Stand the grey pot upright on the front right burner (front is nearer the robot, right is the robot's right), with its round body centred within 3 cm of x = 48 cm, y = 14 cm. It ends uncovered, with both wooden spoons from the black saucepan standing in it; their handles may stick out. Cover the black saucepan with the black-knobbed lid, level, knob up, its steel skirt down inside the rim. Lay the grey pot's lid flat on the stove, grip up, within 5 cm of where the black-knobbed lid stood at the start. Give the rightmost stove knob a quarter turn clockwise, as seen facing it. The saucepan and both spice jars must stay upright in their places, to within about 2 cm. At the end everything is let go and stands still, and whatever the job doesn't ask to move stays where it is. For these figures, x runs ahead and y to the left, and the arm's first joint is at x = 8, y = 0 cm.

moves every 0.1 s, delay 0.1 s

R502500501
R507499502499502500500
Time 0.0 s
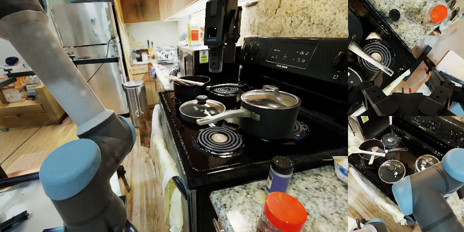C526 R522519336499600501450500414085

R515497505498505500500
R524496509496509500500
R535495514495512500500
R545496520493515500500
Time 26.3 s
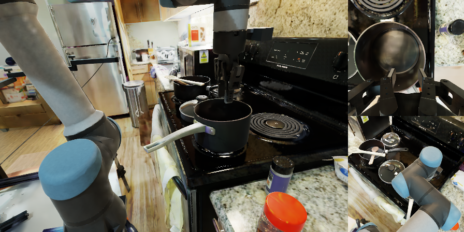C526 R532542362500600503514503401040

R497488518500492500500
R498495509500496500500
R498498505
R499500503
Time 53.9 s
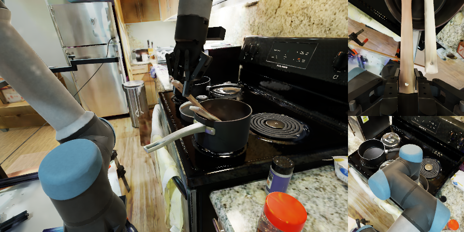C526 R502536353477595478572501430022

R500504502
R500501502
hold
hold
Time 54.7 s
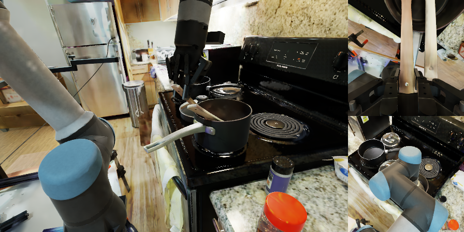C526 R501537353478595478571501430022

R500499499500500500540
R503486502500500500540
R506473506500500500532
R511461517503500497518
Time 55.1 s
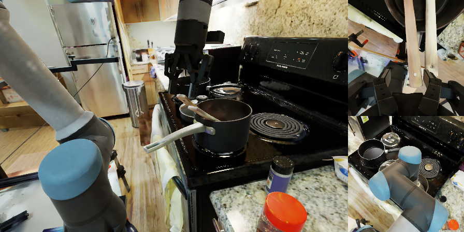C526 R501536353478595478571501430060

R514453528506500494513
R516452540510500490506
R518452549513500487500
R514464540511500489500
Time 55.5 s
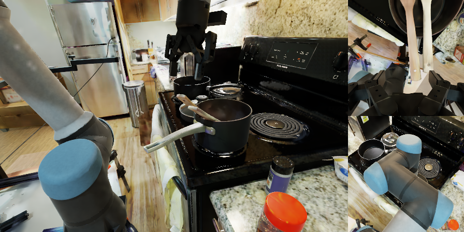C526 R505526359482597482571500430075

R510476529508500492500
R506487517505500496500
R503494509502500498500
R502497504
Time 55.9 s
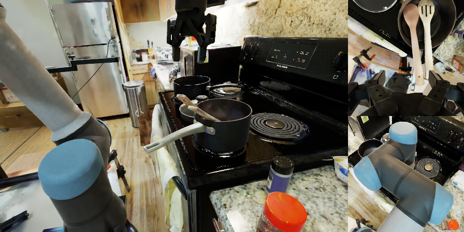C526 R507519367489599490571500430075

R501499502
hold
hold
hold
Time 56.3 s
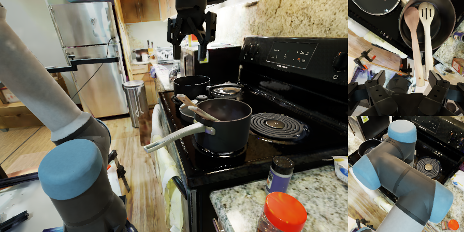C526 R508519368490599490571500430075

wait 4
R505504506
R518512524501501498500
R535525552502503496500
R549540586504504494500
R554556617506505493500
R542548601505504494500
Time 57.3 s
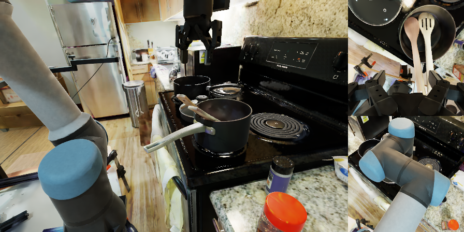C526 R515524378492599491570499429075

R535557615506505494500
R523563621506505495500
R515550596505504496500
R507551594505503497500
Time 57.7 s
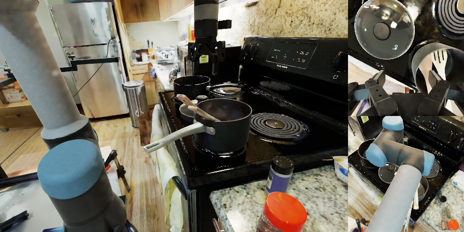C526 R525538404497600495567499426075

R501541575505502498500
R499529554504502498500
R498518535
R499509520
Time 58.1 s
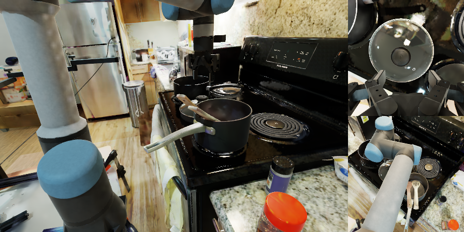C526 R526548423499600499565500424075

R499504511
R500501506
R500500503
hold
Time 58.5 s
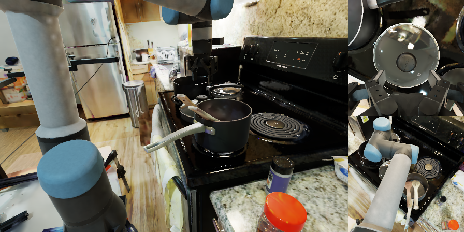C526 R525550427500600500565500424075

hold
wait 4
R501512499
R502540500
R501566500
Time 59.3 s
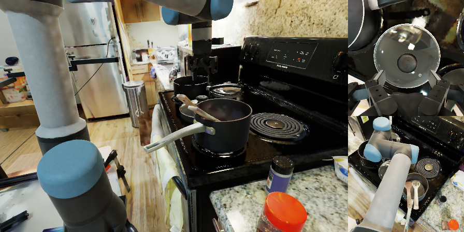C526 R526551427500600501565501424075

R500574499
R499561498
R498542498
R498525498
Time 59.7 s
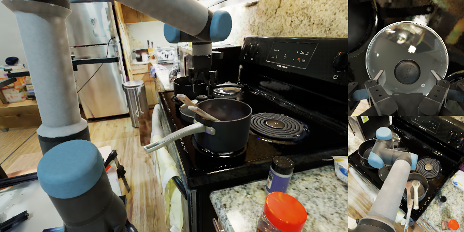C526 R526565427500600501565501424075

R499514498
R499508499
R499505499
R500502499
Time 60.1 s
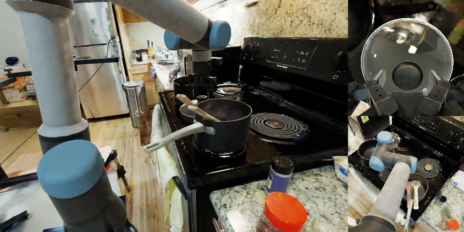C526 R526570427500600501565501424075

hold
hold
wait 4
R500498501
hold
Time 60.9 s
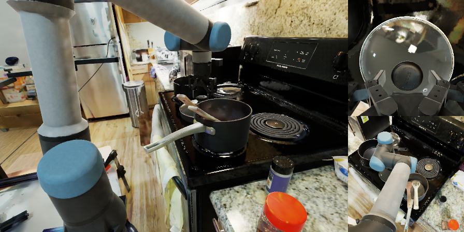C526 R525570427500600500565501424075

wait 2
R500499500500500500460
R500499500500500500460
R500499500500500500460
hold
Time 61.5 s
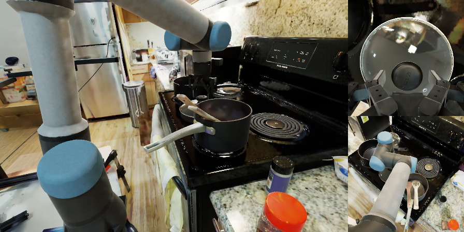C526 R526570427500600500565500424069

R500500500500500500460
R500500500500500500460
R500484500500500500460
R500469499500500500460
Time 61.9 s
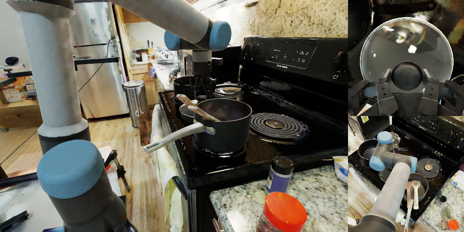C526 R526570427500600500565501424051

R500448499
R500433499
R500422500
R500417501
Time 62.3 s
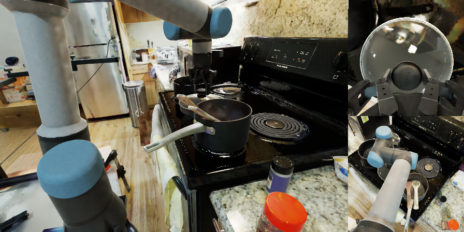C526 R525559427499600500565501424051

R498420515
R496425529
R496445528
R497464523
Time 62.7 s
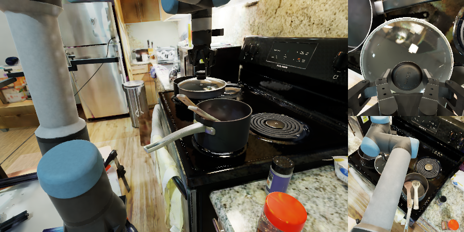C526 R525540429500600500565500424051

R498481514
R499491508
R499497504
R500499502
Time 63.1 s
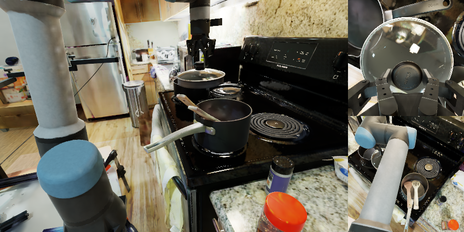C526 R525533433500600500565500424051

hold
hold
hold
hold
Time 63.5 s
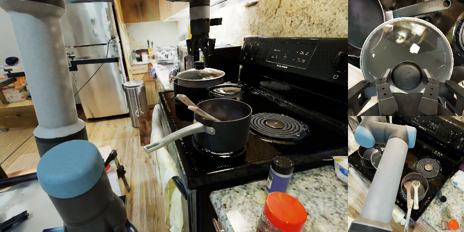C526 R525533434500600500565500424051

hold
R501500511
R502501538
R502503576
R496509612
R487516636
R486515612
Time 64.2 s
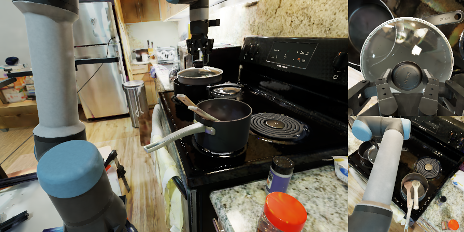C526 R525534449500600500565500424051

R479520607
R479519584
R483514559
R489510537
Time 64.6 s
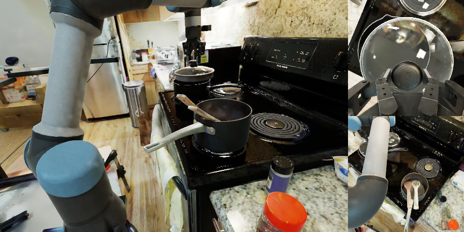C526 R521538476500600500565501424051

R493505520
R497503509
R499501504
hold
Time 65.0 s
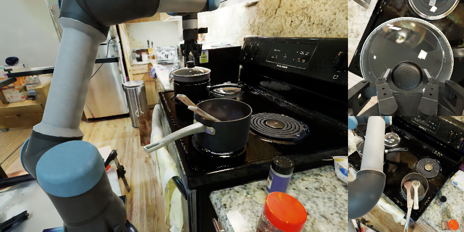C526 R519540482500600500565500424051

hold
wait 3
R499503499
R499507498
R499510498
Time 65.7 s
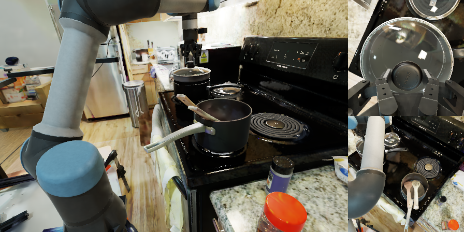C526 R519540483500600500565500424051

R499512498
R499512498
R500511499
R500510499
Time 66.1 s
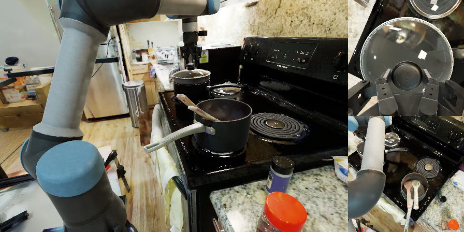C526 R519544483499600500565500424051

R500509499
R500508499
R500507499
R500506499
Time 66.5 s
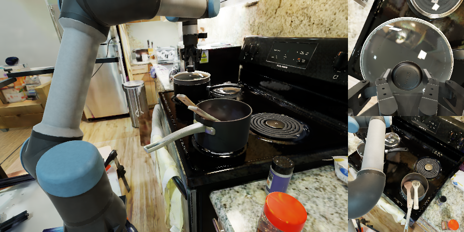C526 R519546483500600500565500424051

R500506499
R500506499
R500505499
R500505499
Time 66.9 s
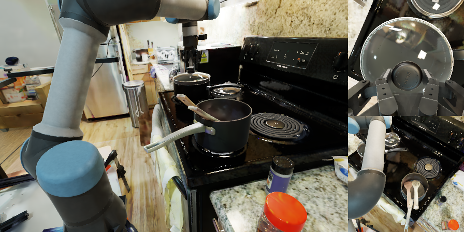C526 R519548483500600500565500424051

R500504499
R500504499
R500504499
R500504499
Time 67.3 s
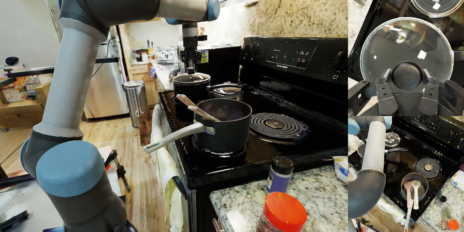C526 R519549483500600500565500424051

R500505499
R500505499
R500505499
R500505499
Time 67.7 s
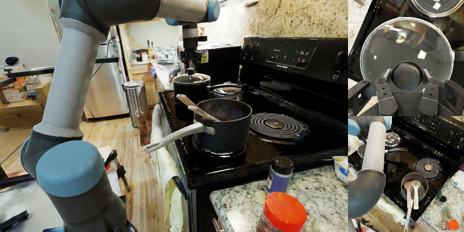C526 R519550483500600500565500424051

R500505499
R500504499
R500503499
R500502499
